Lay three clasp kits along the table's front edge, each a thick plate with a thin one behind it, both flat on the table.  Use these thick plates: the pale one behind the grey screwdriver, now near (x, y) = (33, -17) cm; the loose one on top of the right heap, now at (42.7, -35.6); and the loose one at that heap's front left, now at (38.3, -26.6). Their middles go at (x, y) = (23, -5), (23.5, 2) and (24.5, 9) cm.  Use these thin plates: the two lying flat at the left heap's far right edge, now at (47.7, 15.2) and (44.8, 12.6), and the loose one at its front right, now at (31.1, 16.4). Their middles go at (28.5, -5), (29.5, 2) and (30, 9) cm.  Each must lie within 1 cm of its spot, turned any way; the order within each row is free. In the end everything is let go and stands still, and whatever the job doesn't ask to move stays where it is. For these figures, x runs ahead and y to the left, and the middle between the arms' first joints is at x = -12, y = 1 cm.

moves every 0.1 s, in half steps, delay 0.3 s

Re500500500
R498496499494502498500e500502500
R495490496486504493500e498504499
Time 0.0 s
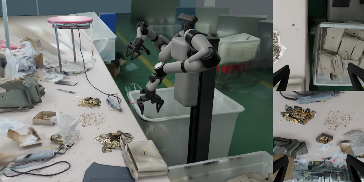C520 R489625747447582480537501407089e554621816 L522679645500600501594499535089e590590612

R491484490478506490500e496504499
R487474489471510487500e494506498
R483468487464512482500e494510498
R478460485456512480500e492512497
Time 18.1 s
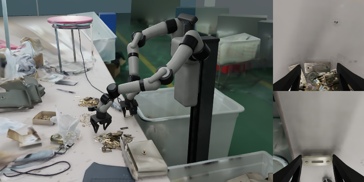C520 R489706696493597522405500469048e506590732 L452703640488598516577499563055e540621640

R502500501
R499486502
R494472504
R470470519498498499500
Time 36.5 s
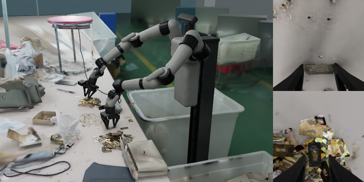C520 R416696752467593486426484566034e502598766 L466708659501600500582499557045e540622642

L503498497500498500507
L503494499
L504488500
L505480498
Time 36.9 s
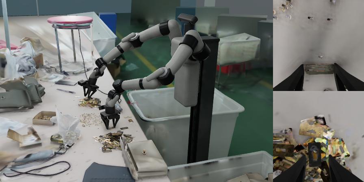C520 R416696752467593486426484566034e502598766 L466708659501600500582500557045e540622642

L509474499
L509470499
L507480498
L508492496
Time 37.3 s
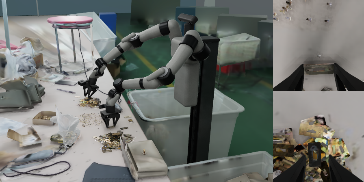C520 R416696752467593486426484566034e502598766 L466705660499600500582500557045e540621641

L508498496
L510500497
L509500499
L507500498
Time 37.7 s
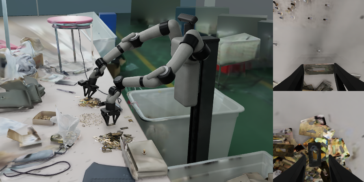C520 R416696752467593486426484566034e502598766 L466703660499600500582501557045e541620640

L505498498
hold
hold
hold
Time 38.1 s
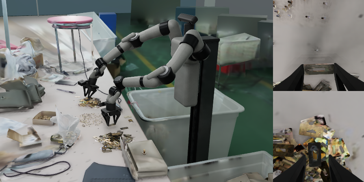C520 R416696752467593486426484566034e502598766 L467703660500600500582500558045e541620640

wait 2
L505500508500502500500
L513498517500504500500
L527498536502508501500
L538498548501512503500
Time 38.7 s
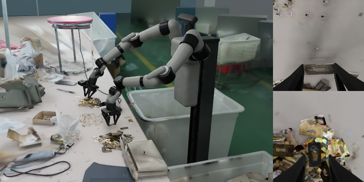C520 R416696752467593486426484566034e502598766 L468703661501600500582500557045e542620639

L542500549499512502500
L541504545500510500500
L532510535499506502500
L524514528499504502500
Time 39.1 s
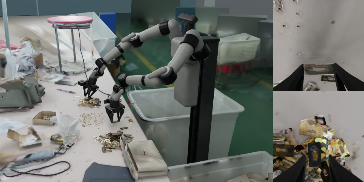C520 R416696752467593486426484566034e502598766 L475702671501600501586499550045e543620638

L515520516
L504520506
L497514501
L495512502
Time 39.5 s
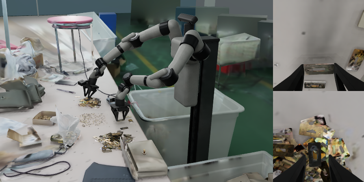C520 R416696752467593486426484566034e502598766 L480704675501600501588499548045e545622637

L492508504
L492506504
L492502504500502504514
L490500503500502504512
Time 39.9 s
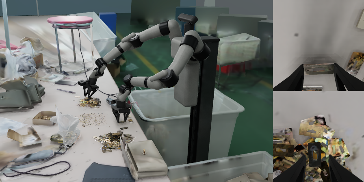C520 R416696752467593486426484566034e502598766 L481706675502600501587498549045e545624637

L491500501500502504508
L491498501
L492484497501498503500
L489470494
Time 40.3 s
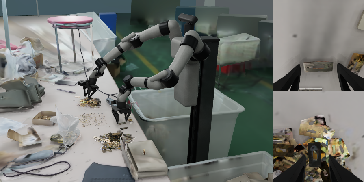C520 R416696752467593486426484566034e502598766 L481707676501600501588499548056e545624638

L469464463506488507500
L449464430511478510500
L442478408515476512495
L447496408516476510495
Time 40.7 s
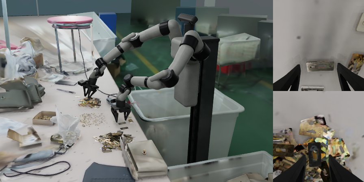C520 R416696752467593486426484566034e502598766 L476701673496600504586501552056e546623636

L450504409516474510494
L444500414516474510494
L440496414517476513494e493498502
L437494415517476513494
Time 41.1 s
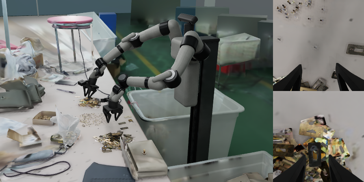C520 R416696752467593486426484566034e502598766 L464698656487598511577503564050e548623633

L440494427515480512494
L441492436515482512494
L459508460512486509494
L475520482509490505494
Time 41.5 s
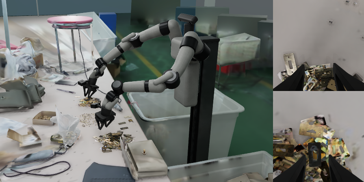C520 R416696752467593486426484566034e502598766 L451699636475595519563501578039e545623634

L485522501505496504495
L493522508
L497512503
hold
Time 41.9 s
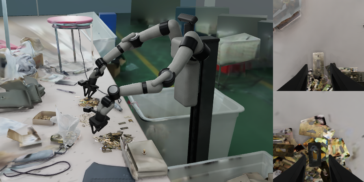C520 R416696752467593486426484566034e502598766 L447702631471593522558499582032e542624638

L496496499
L496496499
L498496499
hold
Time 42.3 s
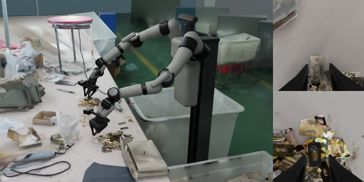C520 R416696752467593486426484566034e502598766 L446703632470593522558499582031e541624639

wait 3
R501510498 L498510499
R500520496 L498520495500502500500
R500524494 L498522499
R503522499 L500518506
R500514500 L499512508
R497510501 L500512504
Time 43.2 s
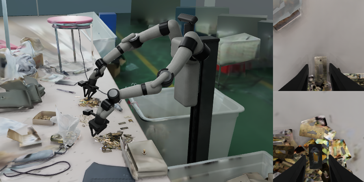C520 R416698751467593486426484565034e502599765 L446705630470593521558500582031e540624640

R499510497 L501510503
R501510496 L500510504
R501508498500500500495 L500506506501502498495
R499504502502500501495 L502504505501502498495
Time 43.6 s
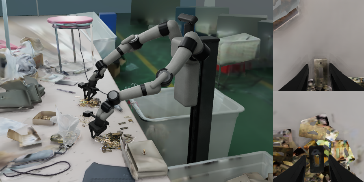C520 R416701751467593486426484565034e501601764 L446707630470593522558500581031e539625642

R497502501502500501494 L502502505501502498494
R499502502502500501494 L503502503500500500494
R499502502500500500494 L501502503500500500494
R500502500500500500494 L504504501501500498494
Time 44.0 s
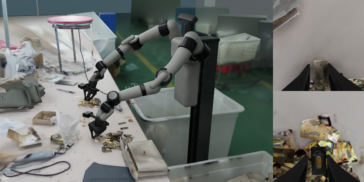C520 R416701751467593486426484565026e501602763 L445707631470593522558500581024e538625643

R502502501500500500494 L502502501501500498494
R502502501500500500494 L503504499501500498494
R502502501500500500495 L503504499500500500495
R499500502500500500495 L504504500500500500507
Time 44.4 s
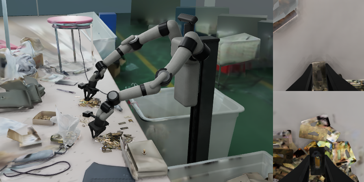C520 R416701751467593486426483565021e501602763 L445707631470593522558500581019e538625643

R500494500500500500507 L501502503
R502490501 L496500505
R501480498 L492488510
R502474488 L490480516
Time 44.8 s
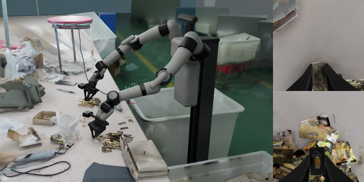C520 R416701751467593486426483565021e501602763 L445707631470593522559500581019e538624643

R506464485 L493470514
R504458482 L493462514
R502468484 L496470500
R496482499 L496484494
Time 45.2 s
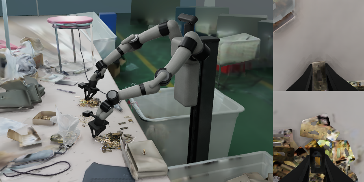C520 R417699751466593487426482565022e502600765 L445706634471593523559498581019e538624643

R500494500 L497494497
R499496502 L496494500
R499494502 L495492502
R499494502 L496494500
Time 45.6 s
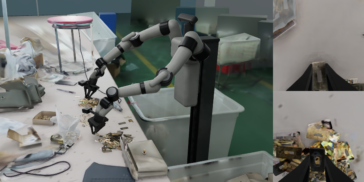C520 R417695748467593485425484565021e502597766 L445703634471593523559499581019e539624641

R497494501 L497494501
R497494501 L497494501
R497496501 L497496501
hold
hold
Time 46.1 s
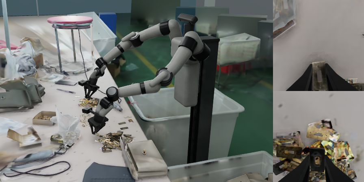C520 R417695748467593485425484565021e502597766 L445703635471593523559499581019e539624641

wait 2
L506500513500504500500
L514500526500506500500
L524502545501512498500
L537510556501516498500
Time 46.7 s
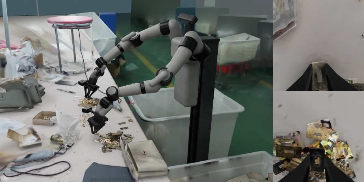C520 R417695748467593485425484565021e502597766 L444702635470593522559499581019e540624640

L533510548501512498500
L532508546501512498500
L534504553499514497500
L534502559501516498500
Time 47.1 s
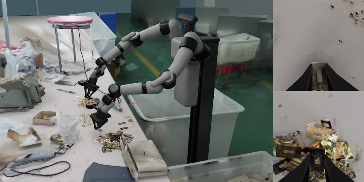C520 R417695748467593485425484565021e502597766 L450701647473593526568499574019e545626636

L535504562501516498500
L536504558501516498500
L534506557501516498500
L534504559501516498500
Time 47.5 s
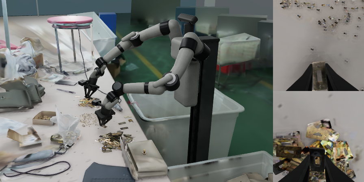C520 R417695748467593485425484565021e502597766 L456701659477593528576499565019e548628634

L535504562501516498500
L533502561501514498500
L533502561501514498500
L533502561500516500500
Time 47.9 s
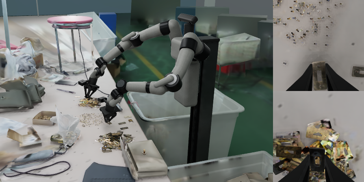C520 R417695748467593485425484565021e502597766 L462701672481593531583498556019e550628633

L532502559502516501500
L532502559501516498500
L531504560501516498500
L520502544500510500500
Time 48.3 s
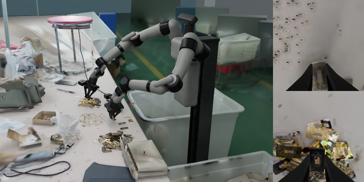C520 R417695748467593485425484565021e502597766 L468701683484593533588498548019e550629634

L513502541502508501500
L514510537500508500500
L514518531500506500500
L505520517
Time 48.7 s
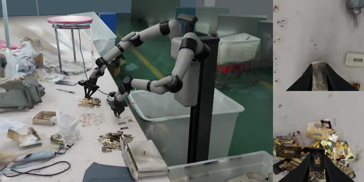C520 R417695748467593485425484565021e502597766 L473702691488593534591497541019e550630635

L500518504
L499512504
L498506506
L498504506
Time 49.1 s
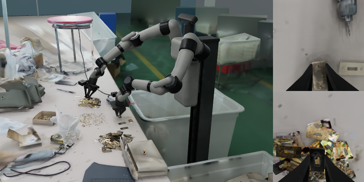C520 R417695748467593485425484565021e502597766 L475705695489593534592496539019e550631636

L498504506499502502514
L498504506499502502512
L498502506501502503508
L499500504
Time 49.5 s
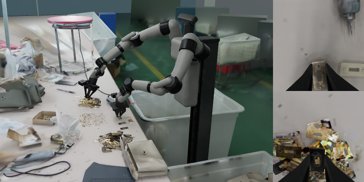C520 R417695748467593485425484565021e502597766 L475706695489593534592496540023e550632637

L499484502
L498466499
R510502491501496498500 L503456474496500499500
R518502481501494498500 L507454445491500497500
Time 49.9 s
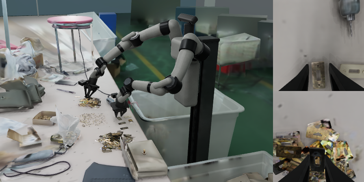C520 R417695748467593485425484565021e502596766 L475704696488593535592497539031e550631635

R519502477501492498500 L510462438491498495500
R528502470503490497500 L512478434491498495500
R537502463506486496500 L515488431491500495500
R544502450506482496500 L516492421491500495500
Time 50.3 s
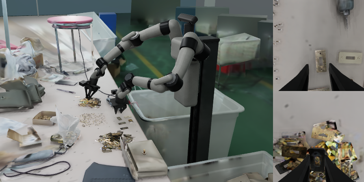C520 R420695744469594484423485562021e502596766 L475697688488595530592499539031e551626632

R525498467503490497500 L512494451495500496500
R527500467503490497500 L510494455495500496500
R539502457504486495500 L513492447495502496500
R551504442505480493500 L515490425491502497500
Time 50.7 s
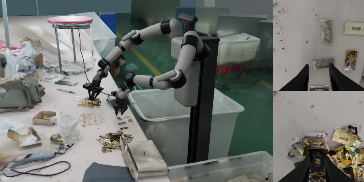C520 R428696737474595485416485553021e503593767 L477695674491597524592499540031e555619626

R529502462503488497500 L509494448492500497500
R528500459503488499500 L510494455495500496500
R541502453504484495500 L512492445493502495500
R552504440505480493500 L514490422491502497500
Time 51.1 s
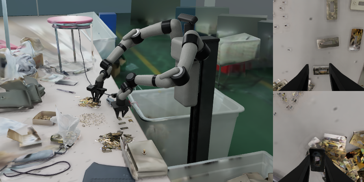C520 R435696731478597486412487546021e503591766 L479694663492598520592499540031e557615623

R532502454503486497500 L507492445492500497500
R530502458503486497500 L510496448493500495500
R539504457506484496500 L513494441493502495500
R550504444507480494500 L514490422491500497500
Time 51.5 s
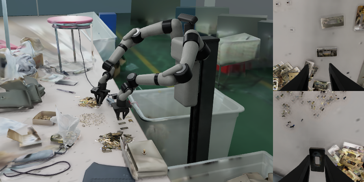C520 R442697722483598486407489536021e503590763 L481693653494599516592499540031e560611620

R535502451501486496500 L511494440492498497500
R533502457501486496500 L510494448492500497500
R540504455506484496500 L511492442493502495500
R549504448507480494500 L513490424491500497500
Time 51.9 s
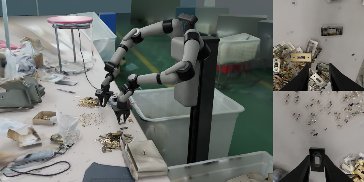C520 R450697713487598488404491526021e503590759 L483692641496599510592499540031e563607618

R537502452501484496500 L511492442492498497500
R538502454502484494500 L508494454494500498500
R544506455507484494500 L506492453494502498500
R554506445507480494500 L510490438493500495500
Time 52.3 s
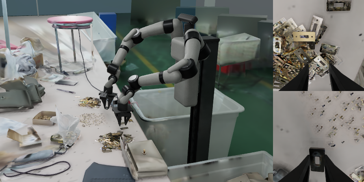C520 R457698704491599490401493515021e502590754 L485691630498600505592500539031e566604617

R560504430503478492500 L510490444493498495500
R558504434505478491500 L504492465
R553506443507478494500 L500492477496502499500
R554506439505478493500 L499492485
